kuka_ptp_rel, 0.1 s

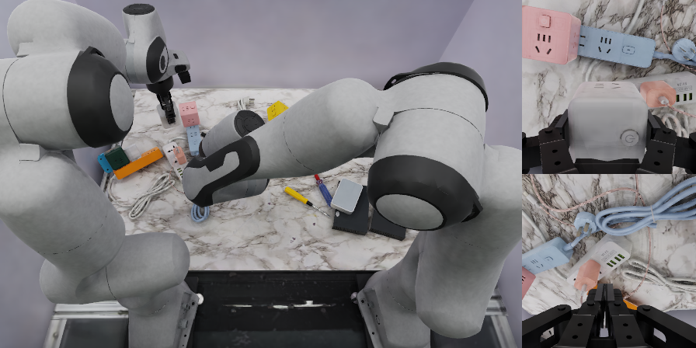R joints 68 16 -5 -134 45 184 81, 349 214 167, 31 46 -83, -92 36 -14, 1. L joints 8 5 -7 -130 4 133 20, 516 322 175, -4 3 -100, -92 -40 3, 55. Camera -165 49 949, 51 -1 -86, -1 -100 0

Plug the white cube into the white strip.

R: PTP_REL {A1 -0.13, A2 0.01, A3 0.14, A4 -0.02, A5 0.02, A6 0.09, A7 0.02}
R: GRIP(0.0)
L: PTP_REL {A1 0.43, A2 -0.11, A3 -0.16, A4 -0.51, A5 -0.02, A6 0.78, A7 7.80}
L: GRIP(41.8)
